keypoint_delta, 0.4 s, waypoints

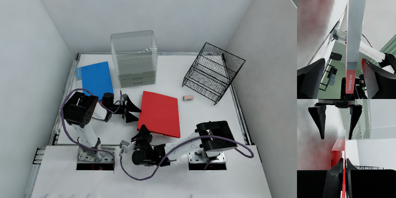R -31 818 278, -43 24 87, 15 -93 33, 2. L -59 873 375, 97 23 8, 18 -92 36, 66. Camera 965, 0 88 48, 100 0 0

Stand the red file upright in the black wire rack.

R500500500501496501499504499 L530499510497501507504491517
